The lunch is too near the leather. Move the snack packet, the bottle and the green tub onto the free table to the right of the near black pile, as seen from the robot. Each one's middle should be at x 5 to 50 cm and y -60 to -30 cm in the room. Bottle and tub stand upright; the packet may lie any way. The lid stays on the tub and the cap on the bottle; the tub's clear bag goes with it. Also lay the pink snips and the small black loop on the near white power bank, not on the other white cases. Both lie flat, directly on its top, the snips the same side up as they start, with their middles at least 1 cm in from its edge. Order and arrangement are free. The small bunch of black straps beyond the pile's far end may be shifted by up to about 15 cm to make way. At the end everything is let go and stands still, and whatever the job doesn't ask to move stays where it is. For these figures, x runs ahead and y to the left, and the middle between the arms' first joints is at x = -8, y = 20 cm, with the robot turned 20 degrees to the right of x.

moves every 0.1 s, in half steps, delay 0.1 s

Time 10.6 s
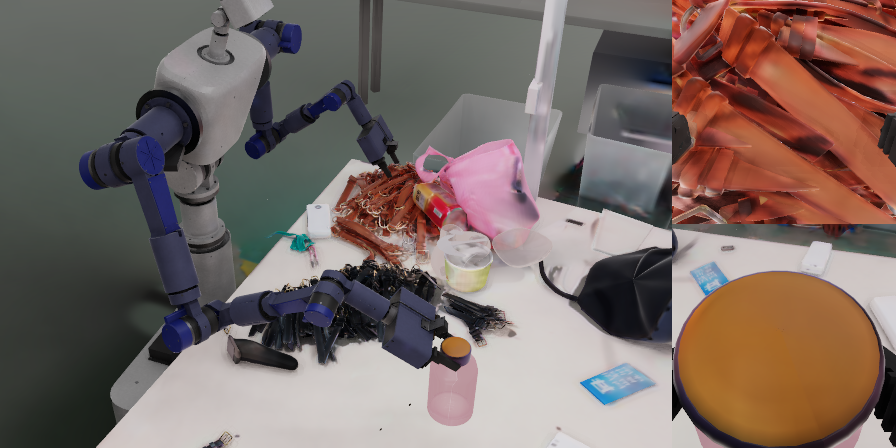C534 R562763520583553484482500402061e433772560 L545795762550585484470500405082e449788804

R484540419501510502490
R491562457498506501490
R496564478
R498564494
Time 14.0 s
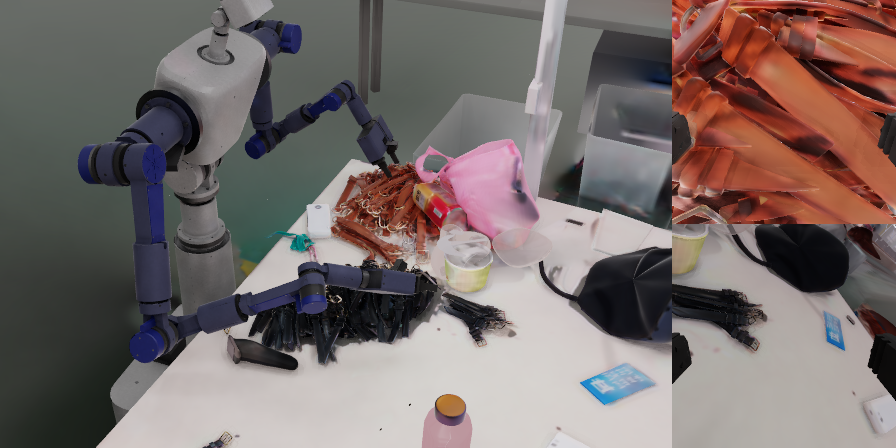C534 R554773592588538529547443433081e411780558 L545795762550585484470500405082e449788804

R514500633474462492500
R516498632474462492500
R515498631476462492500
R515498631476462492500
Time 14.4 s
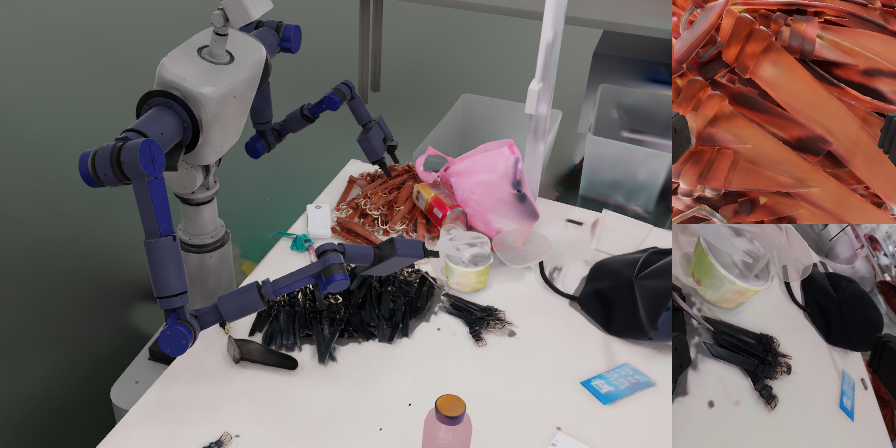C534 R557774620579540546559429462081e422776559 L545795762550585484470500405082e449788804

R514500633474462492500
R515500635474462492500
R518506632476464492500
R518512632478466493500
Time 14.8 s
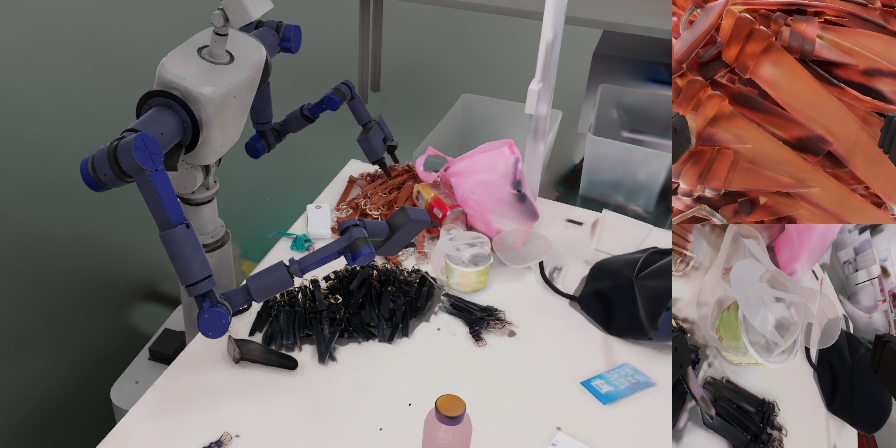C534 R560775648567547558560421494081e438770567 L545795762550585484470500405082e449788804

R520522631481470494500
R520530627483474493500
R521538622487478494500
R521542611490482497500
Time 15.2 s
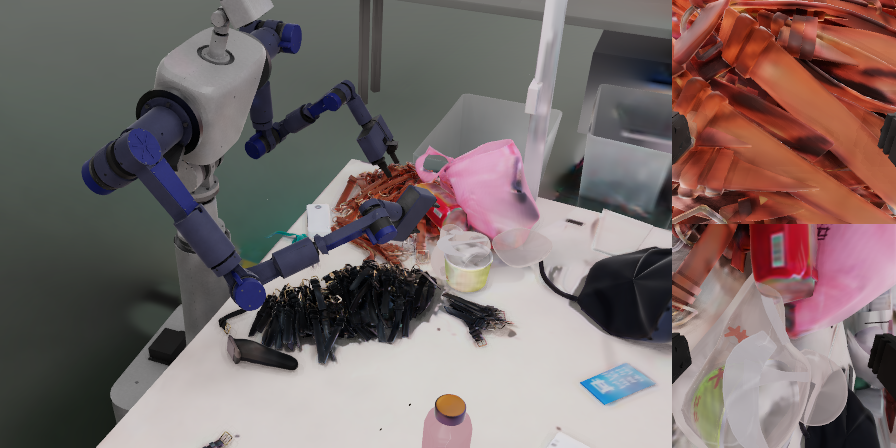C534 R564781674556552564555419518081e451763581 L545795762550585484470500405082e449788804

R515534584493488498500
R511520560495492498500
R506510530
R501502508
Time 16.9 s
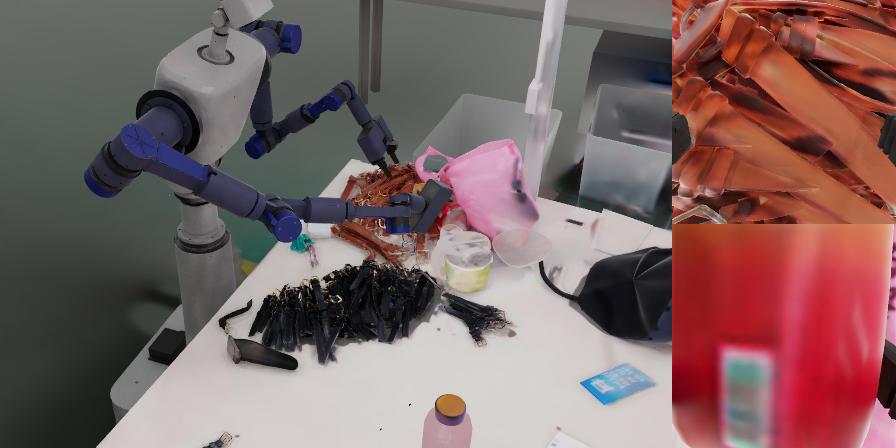C534 R580799708552555566552419527067e466742621 L545795762550585484470500405082e449788804

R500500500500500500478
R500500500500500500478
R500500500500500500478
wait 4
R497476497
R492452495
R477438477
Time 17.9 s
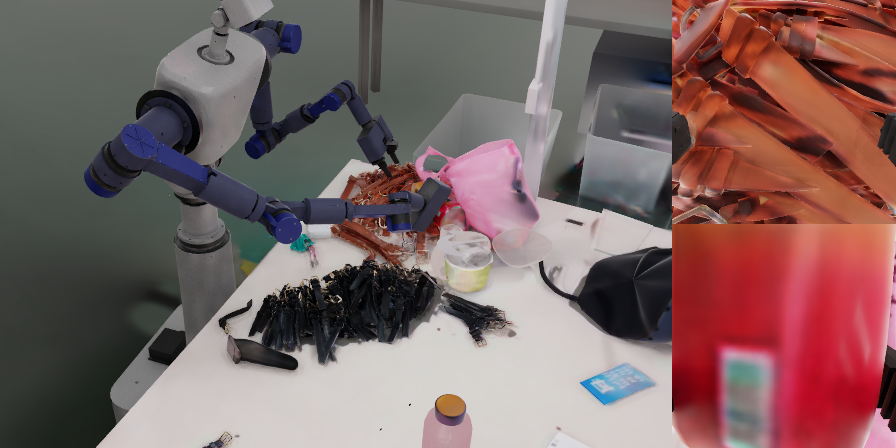C534 R579797708551556565553420528065e465744617 L545795762550585484470500405082e449788804

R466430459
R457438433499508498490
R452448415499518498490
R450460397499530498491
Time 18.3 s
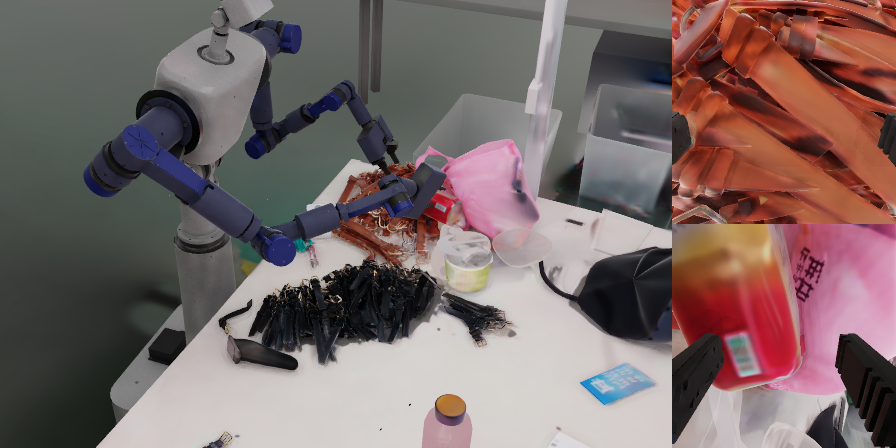C534 R573781700554554565553419524051e463752603 L545795762550585484470500405082e449788804

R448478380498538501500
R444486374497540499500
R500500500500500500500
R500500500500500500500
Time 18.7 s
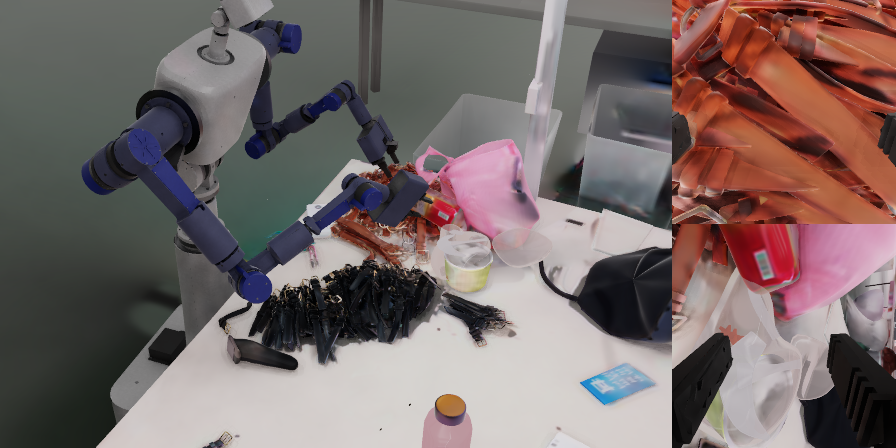C534 R563777677567555549558419512043e451764585 L545795762550585484470500405082e449788804

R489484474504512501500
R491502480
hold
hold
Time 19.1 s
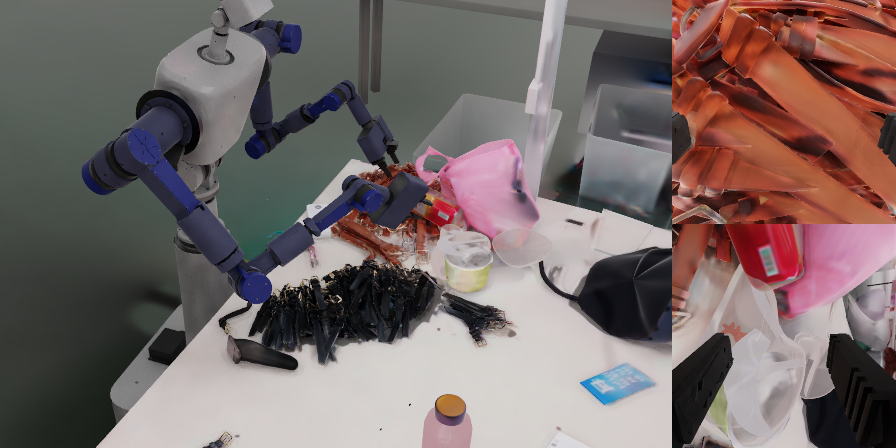C534 R562777675568555548558419510043e452764584 L545795762550585484470500405082e449788804

hold
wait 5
R507510514497492497539
R515522531493484492539
R521534546492476490526
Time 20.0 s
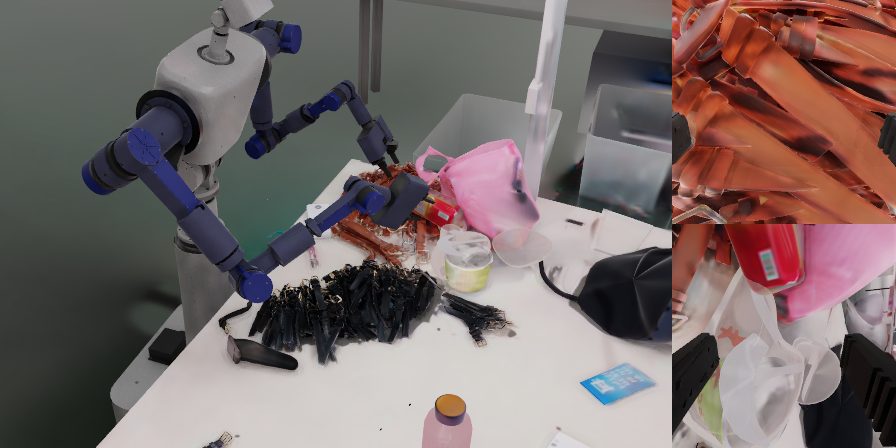C534 R563778678567554550556418514064e453763584 L545795762550585484470500405082e449788804

R522540556491470488510
R525540559491468488500
R527540558492470490500
R521530548495476491500
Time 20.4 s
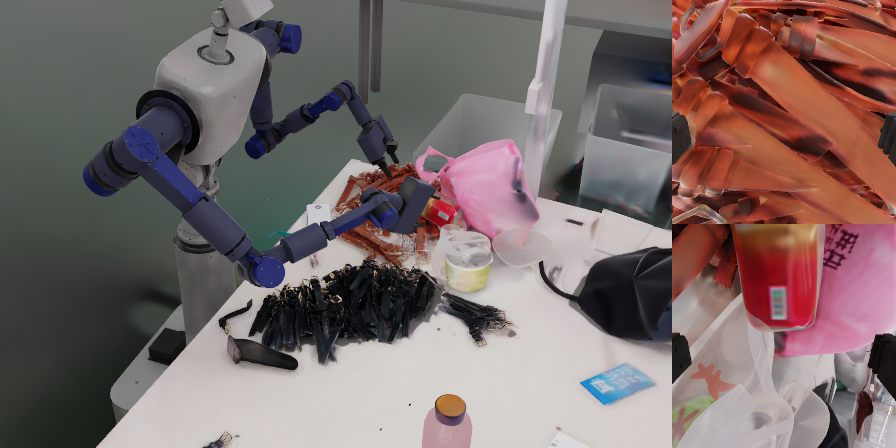C534 R568787689559553561543415531081e458758588 L545795762550585484470500405082e449788804

R515522537496482495500
R507512519497492499500
R500502506
hold
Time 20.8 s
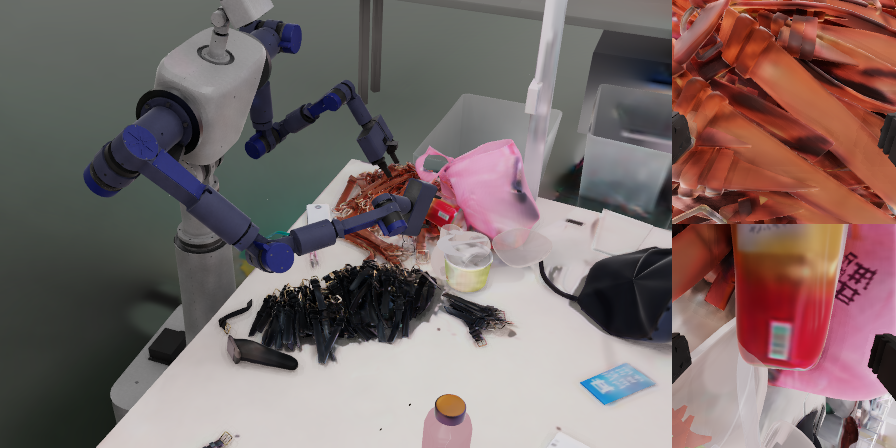C534 R570791696554553566536415539081e461754595 L545795762550585484470500405082e449788804

hold
hold
R514514516
R528528530
R529528540
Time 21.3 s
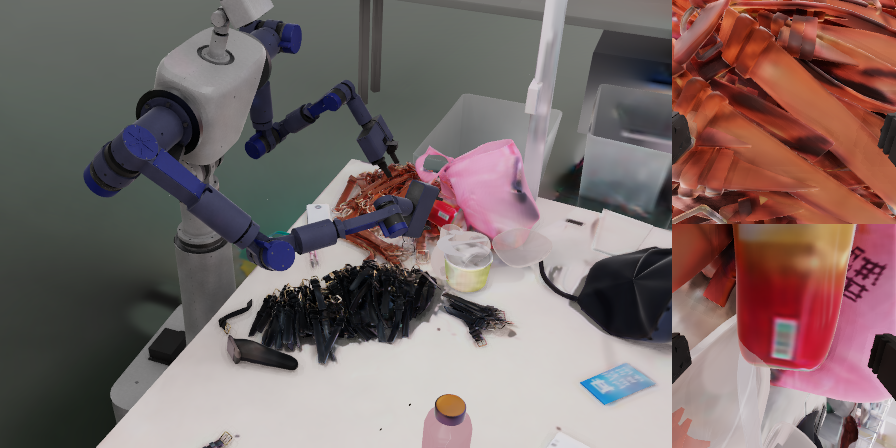C534 R572793697554553565536415539081e462753598 L545795762550585484470500405082e449788804

R531528538
R525522534
R520516531
R517514524
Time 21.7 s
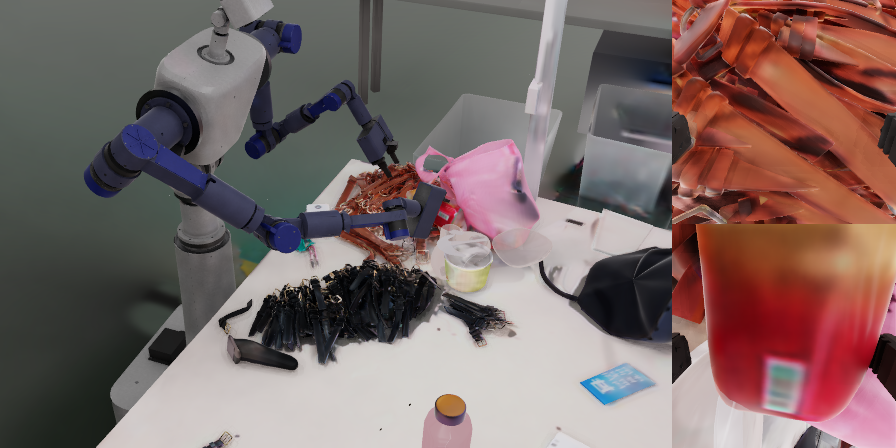C534 R578799704554553565536415539081e465748611 L545795762550585484470500405082e449788804

R511510519
R506504511502500499461
R501500504502500499460
R500502500500500500473
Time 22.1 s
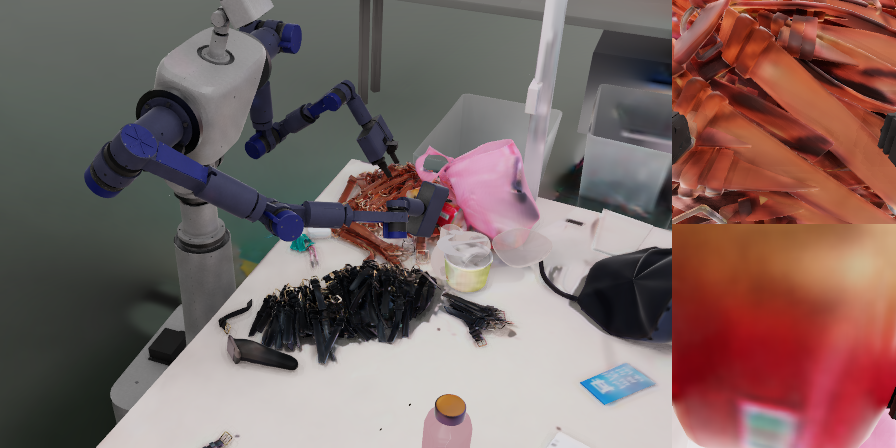C534 R581800708555552566535415538070e466743619 L545795762550585484470500405082e449788804

R500502500500500500477
R500500500500500500477
R500500500500500500477
hold
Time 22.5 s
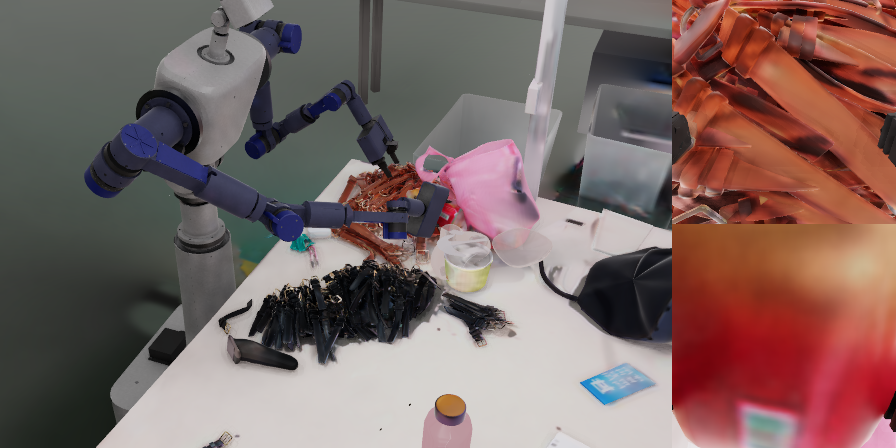C534 R581800707555552566535415538066e466743619 L545795762550585484470500405082e449788804

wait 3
R490490489
R479480478
R470480468
R467478461
R465464462
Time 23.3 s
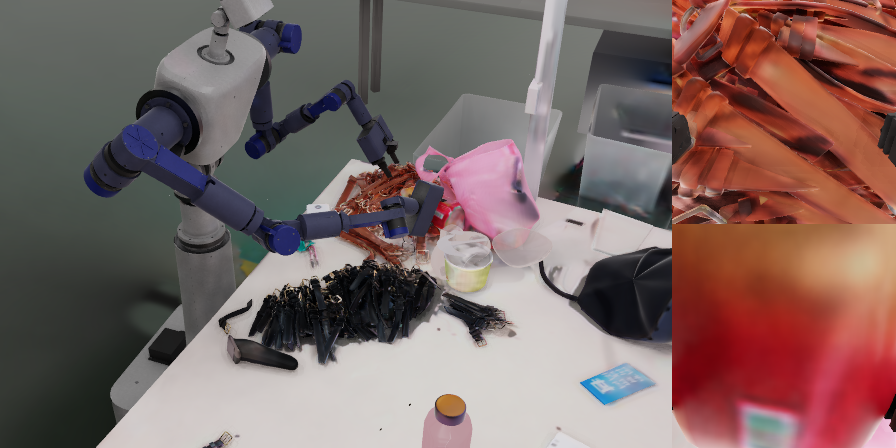C534 R575796703554552566536415538066e464750607 L545795762550585484470500405082e449788804

R465458457
R468454465
R472456470
R487474481
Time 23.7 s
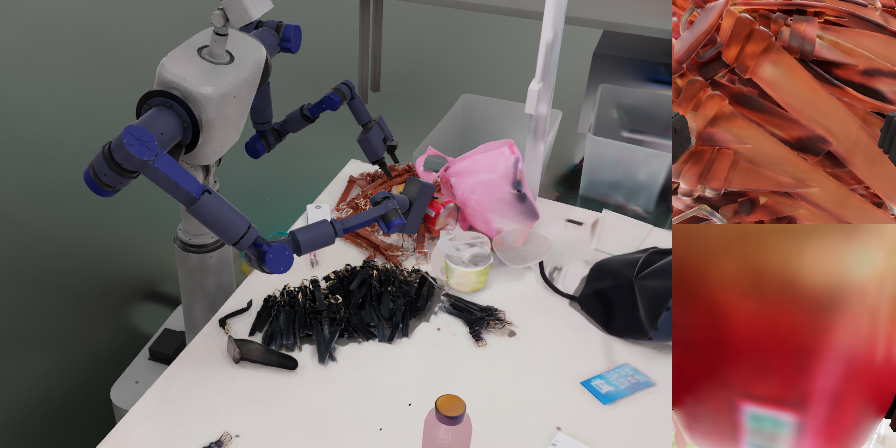C534 R568788695554553565536415539066e461754593 L545795762550585484470500405082e449788804

R499492496
hold
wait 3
R492490477500510500490
R485480452500520500490
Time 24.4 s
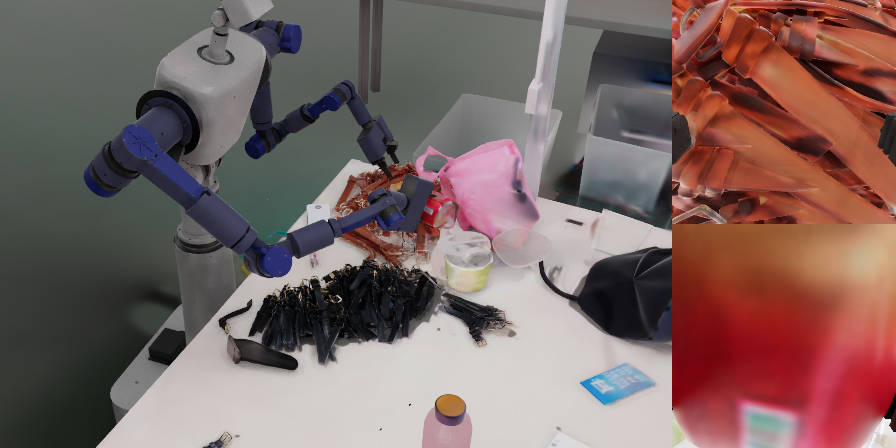C534 R567786693555553565537415538065e460755588 L545795762550585484470500405082e449788804

R476476415497532499490
R465468389497542499490
R460476378497544499490
R455480374499544498490
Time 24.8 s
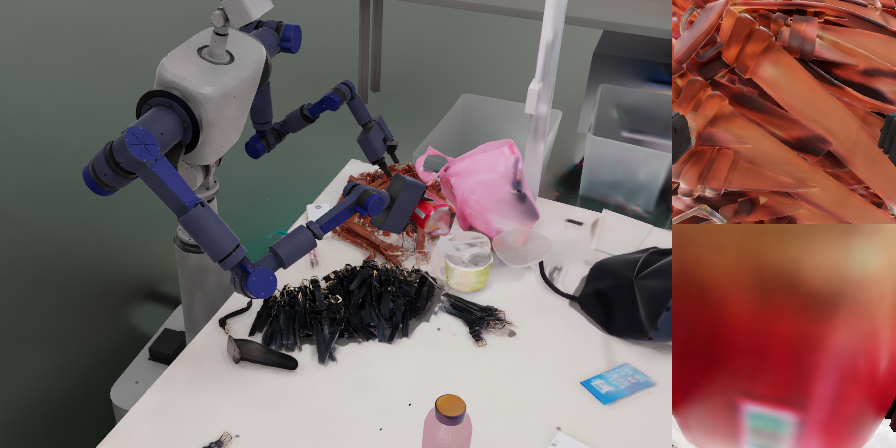C534 R562780678568553551544415529066e454760579 L545795762550585484470500405082e449788804

R450492373499542498490
R448498374498540501490
R448504374498536501490
R447508377500536500490
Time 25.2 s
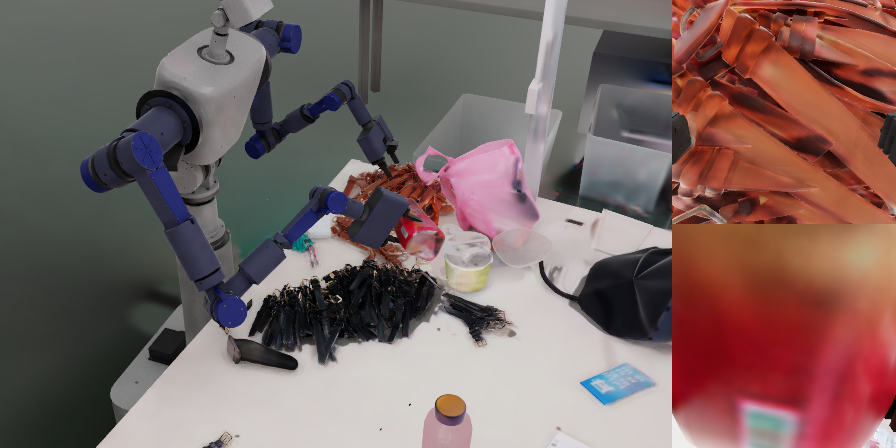C534 R550777648581553524551415512066e437771570 L545795762550585484470500405082e449788804

R445514377500536500490
R445508375498536501490
R444510374498536501490
R444508374500536500490e429522479
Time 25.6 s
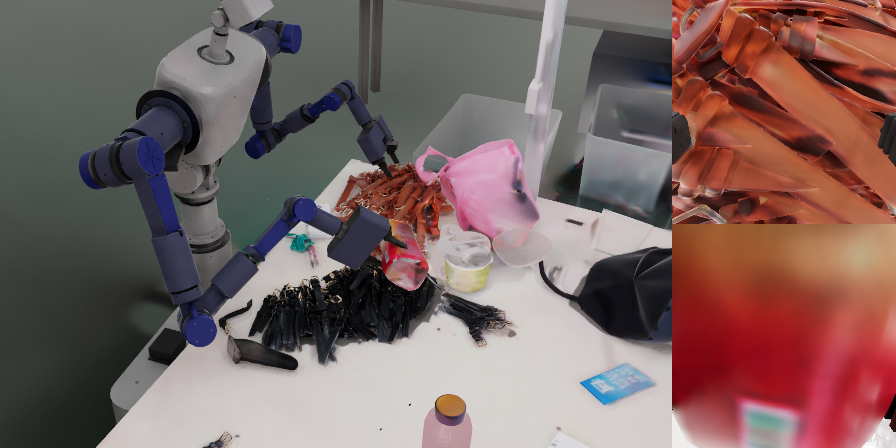C534 R540779625585553504553415500066e424776564 L545795762550585484470500405082e449788804

R445508375500536500490e432518482
R445510375500536500490
R445512375498536501490
R445510375498536501490
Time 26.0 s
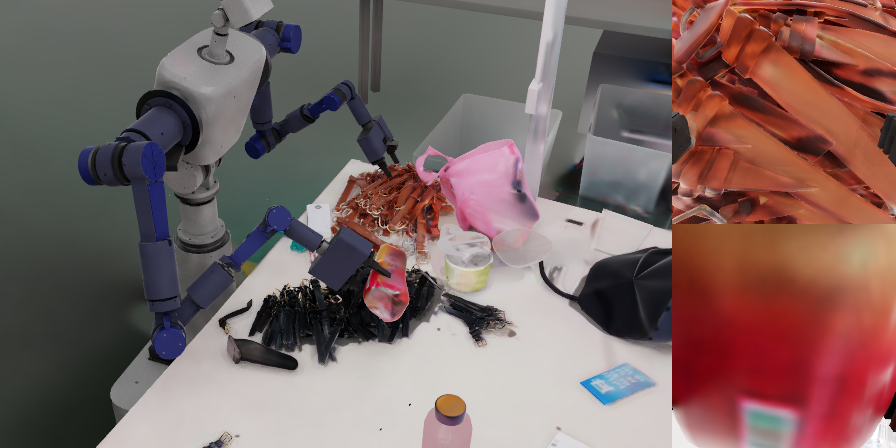C534 R527780596583552479550415484066e409780559 L545795762550585484470500405082e449788804

R443510378500536500490
R443508376500536500490
R445508375498536501490
R444508374498536501490
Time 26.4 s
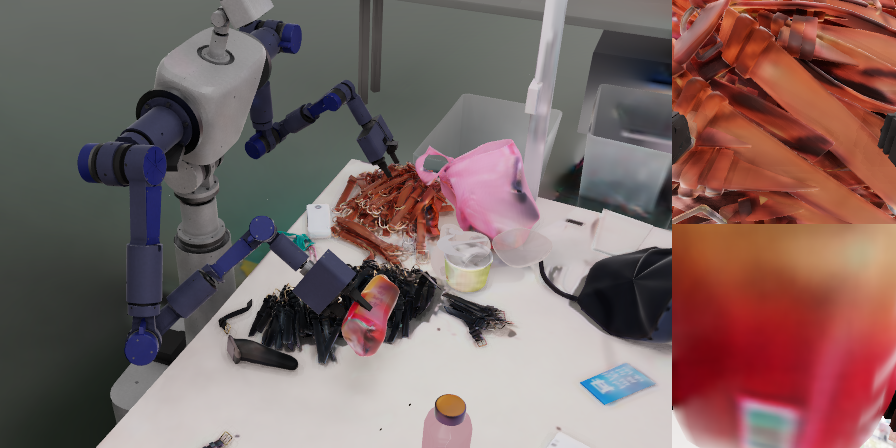C534 R516782570574553458544415471065e398779553 L545795762550585484470500405082e449788804

R443508376500536500490
R443506376500536500490e459494481
R444512380500534500490e460492483
R441518379500534500490
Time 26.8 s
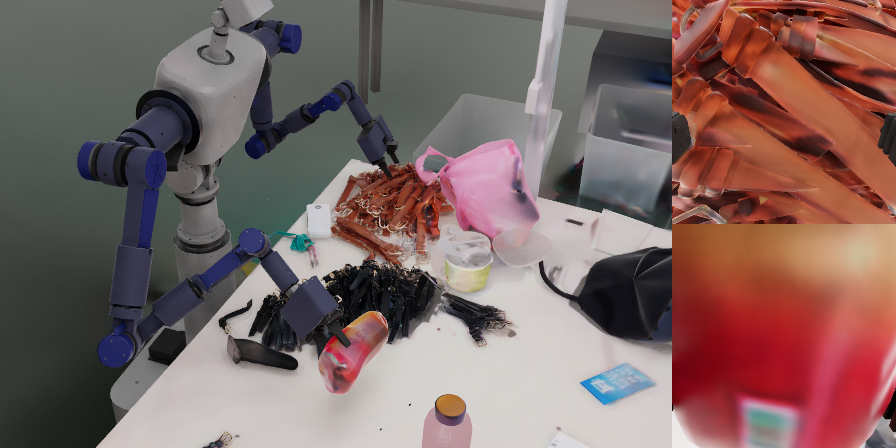C534 R505783546562553442536415461065e391777548 L545795762550585484470500405082e449788804

R443544389499526503490
R448566396499518503490
R452586415498510501490
R457594428
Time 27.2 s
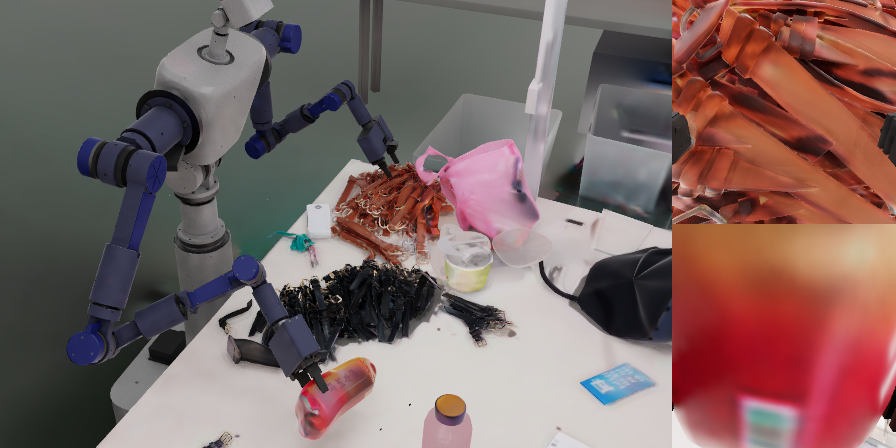C534 R493793521549552430527415455065e378773542 L545795762550585484470500405082e449788804

R470576451
R480556467
R490538484
R496532495
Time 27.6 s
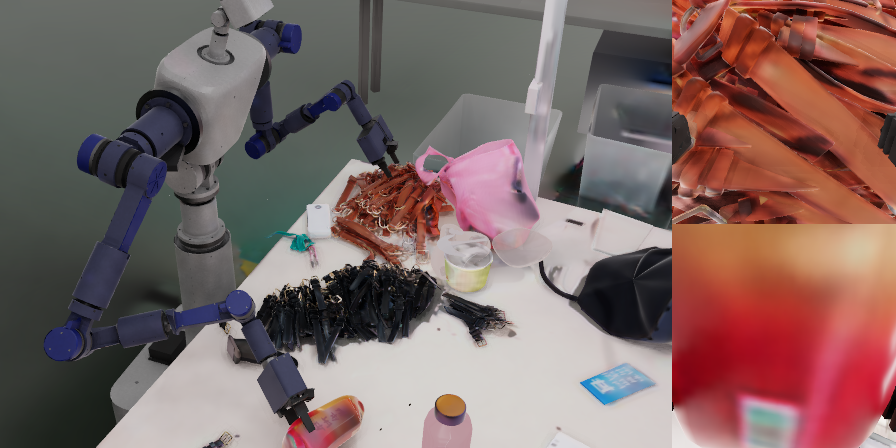C534 R487809512548552430527415455065e368770540 L545795762550585484470500405082e449788804

R500518500500500500517
R498506501500500500517
R499500498500500500511
hold
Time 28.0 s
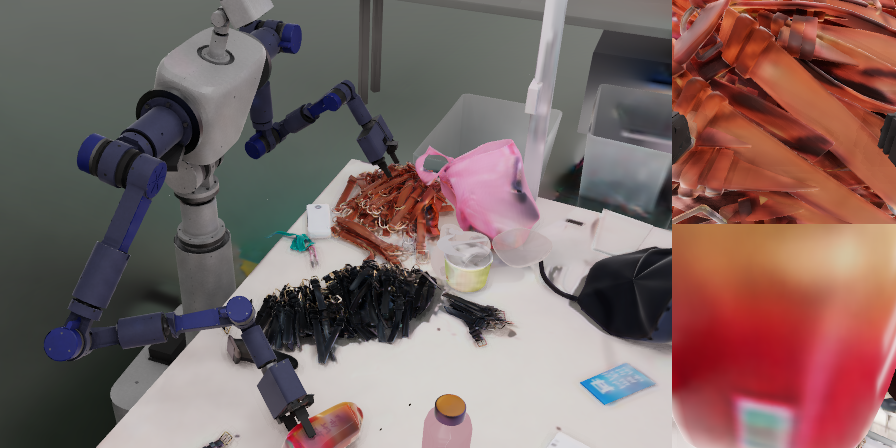C534 R487811511548552430527415455081e367771541 L545795762550585484470500405082e449788804

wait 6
R486486520
R473472537
R468452552506504498500
R463436562509508495500
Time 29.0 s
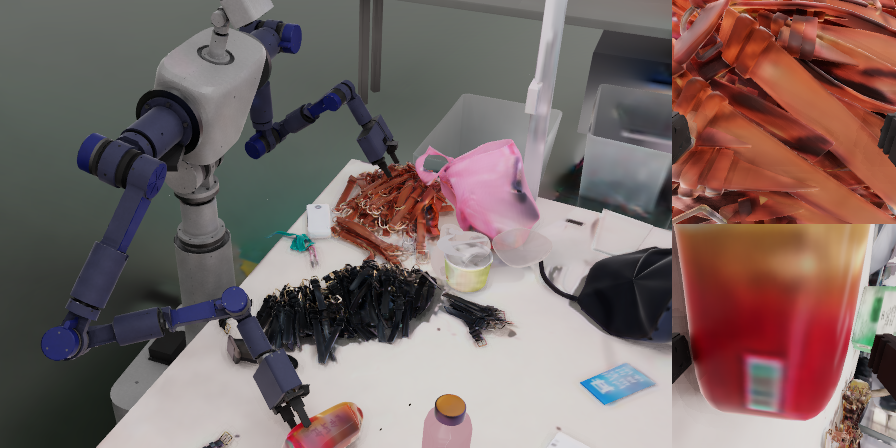C534 R484806516548552430526415454081e366771542 L545795762550585484470500405082e449788804

R486422543521522482500
R512410528537532472500
R535400528544534467500
R545400537547534466500
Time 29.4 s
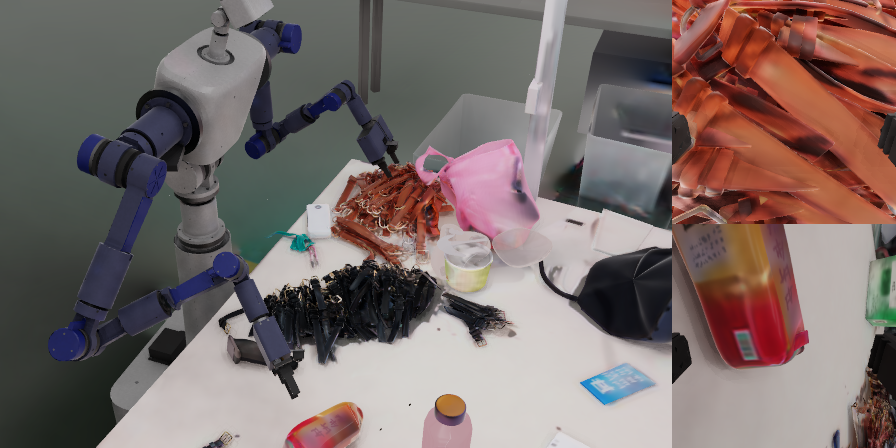C534 R482790525544559432504424436081e374775546 L545795762550585484470500405082e449788804

R565428562544516476500
R582452587541498483500
R587480600531482491500 L506490476500508500500
R589498606524472496500 L511480454500516500500
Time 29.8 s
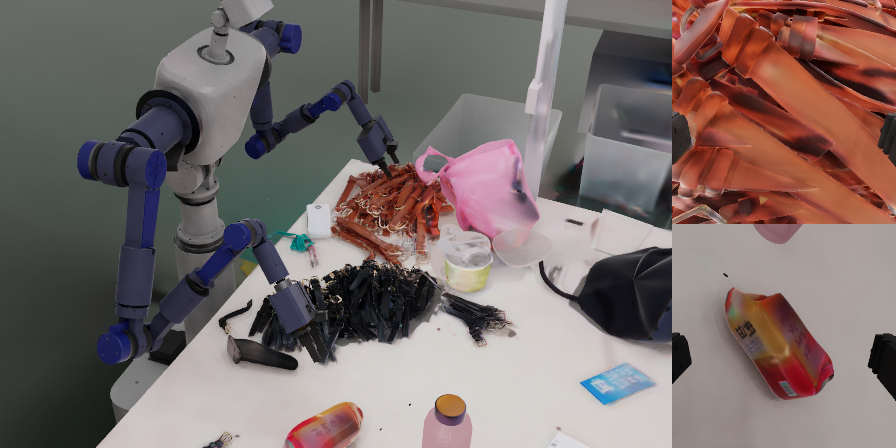C534 R497776539549571449488448416081e398781556 L545795761550585484469500405082e451788804

R587504605523470498500 L520468427500526500500
R586502603523470498500 L526460408500532500500
R589502606523470498500 L529454398500536500500
R587502607522470496500 L529454396500536500500
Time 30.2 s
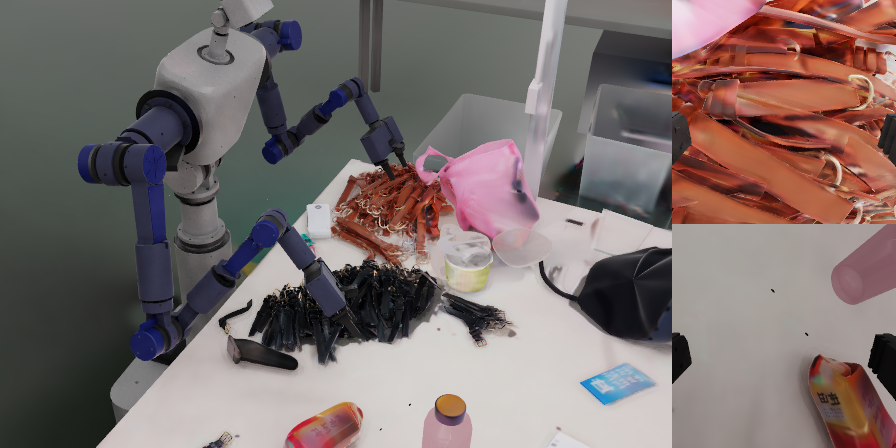C534 R513777559558576471505461408081e411782562 L549790747546585476454500411082e464789799

R587502607522470496500 L529454396500534500500
R584504604523470498500 L529454398500536500500
R587502607523470498500 L533460397500538500500
R587502607523470498500 L539466395500538500500
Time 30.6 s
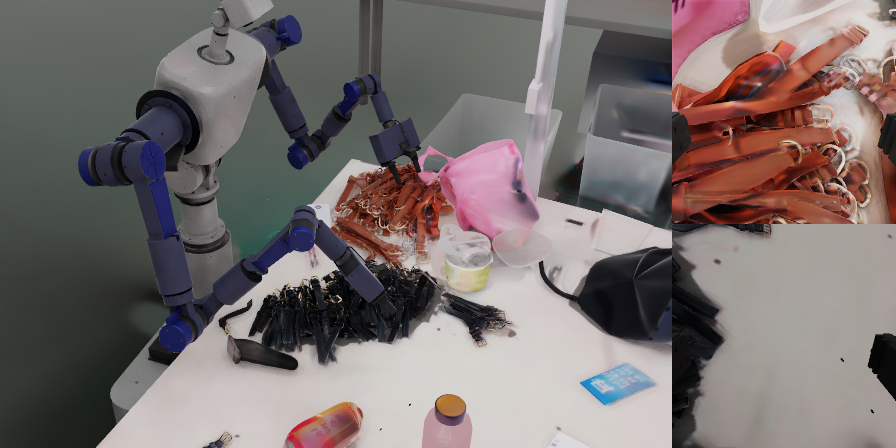C534 R534778584563578501528478406081e425780572 L555780723536586464429500430082e487785785

R585504607523470498500 L548480398500540500500
R582506604521470499500 L556490401498540501500
R583512606520468497500 L563508409498540501500
R583518606518470498500 L570520415500540500500
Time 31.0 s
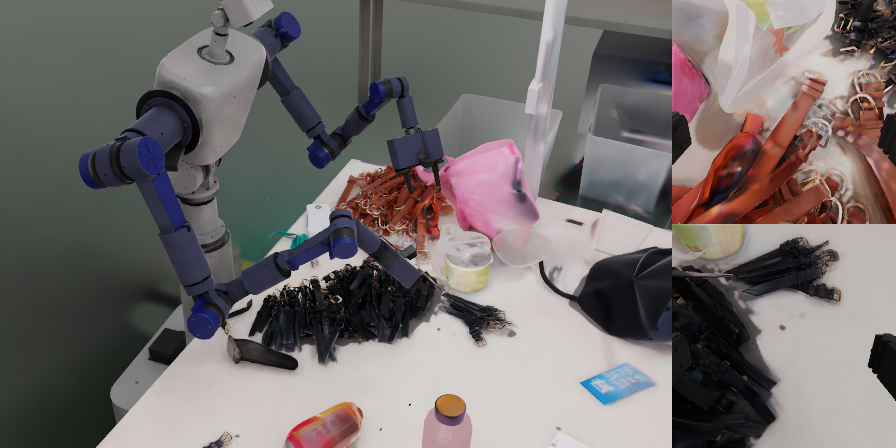C534 R552780607560575527549492413081e437775580 L565778702523586455411500455082e503777775

R577532602514472497500 L574534429500536500500
R578538604511470496500 L578544434500536500500
R569548598509470497500 L577550443501534502500
R565548593508472497500 L576548445501532502500
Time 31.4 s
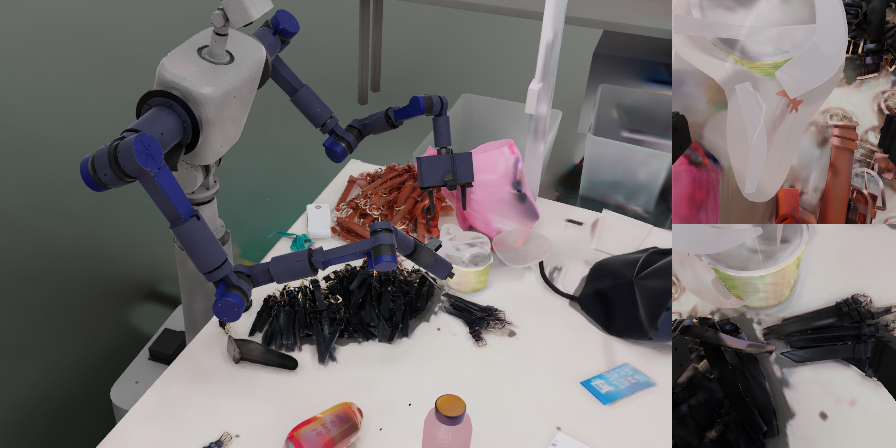C534 R568788628553570547567499426081e448768588 L581787687509586451401500483082e515767769

R545538567504482499500 L556534461500522500500
R534524547501488497500 L540522471498516501500
R517512524502494499500 L520512484500508500500
R505500507 L506500494
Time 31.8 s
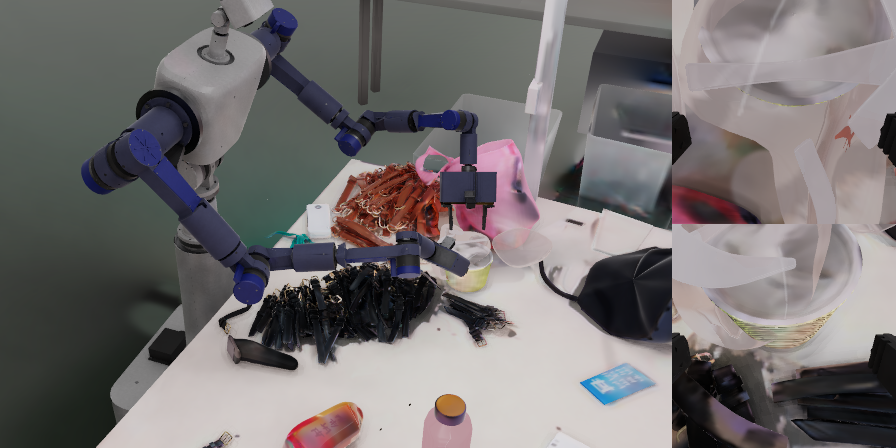C534 R577795641548568556576499435081e457761594 L591794680500586450400499499082e523758763

hold
hold
hold
R501508502 L497508497
R501518504 L494516494
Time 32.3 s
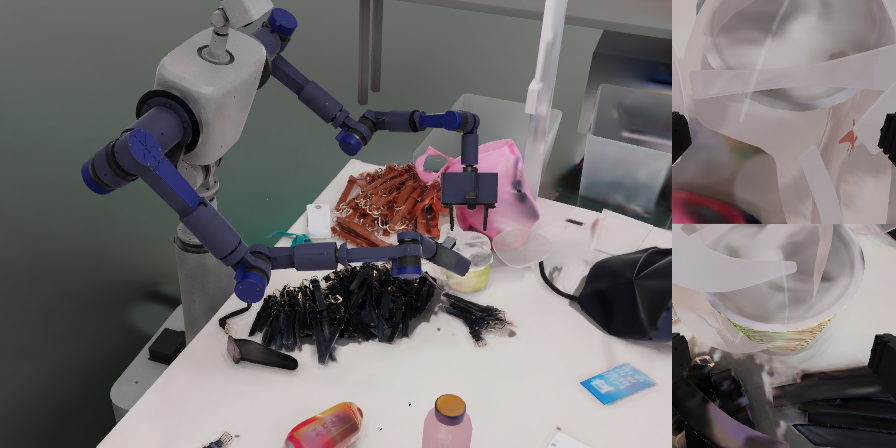C534 R577796642547568556577500436081e457760595 L592794678500586450400500500082e524757763

R505530509 L493530492
R509542514 L491542488
R513544519 L493546492
R516542520 L495546493
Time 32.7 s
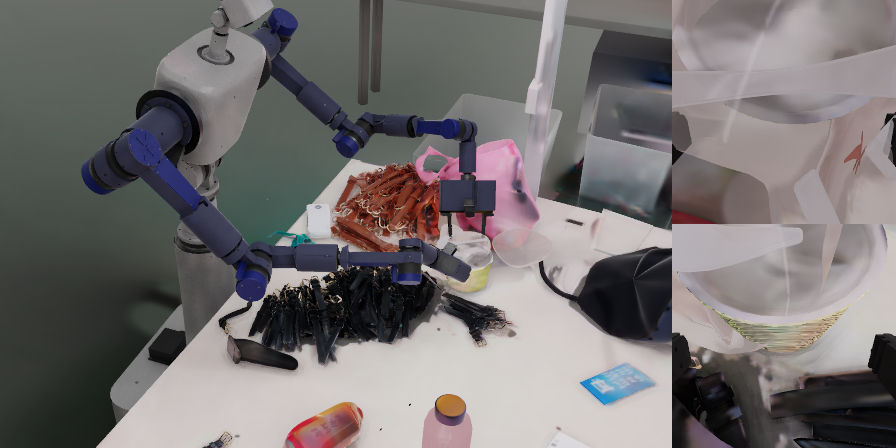C534 R579801643547568556577500436081e458760596 L591799677500586449400500499082e522759762

R514542521 L497544486
R516542520 L499544479
R512528517 L500528481
R510510511 L499512485
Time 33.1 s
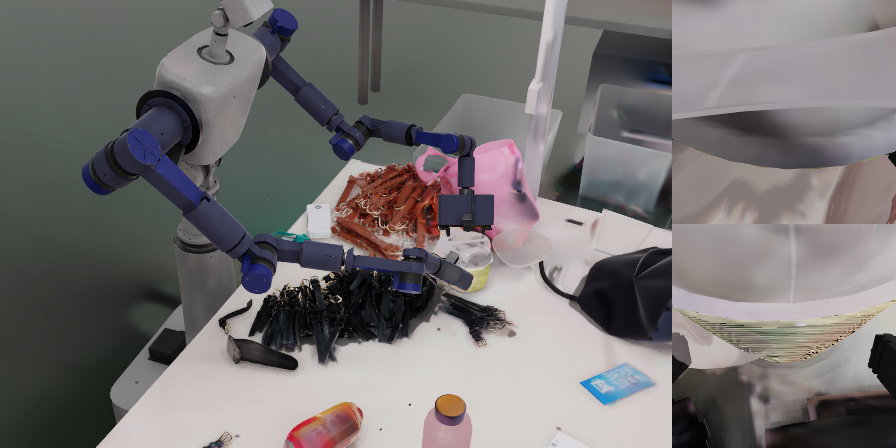C534 R582812648547568556577500436081e461757600 L590810673500586450400499499082e520760760

R509500507 L500504487
R505500507 L498500490
R502500506 L500498494
L499500498
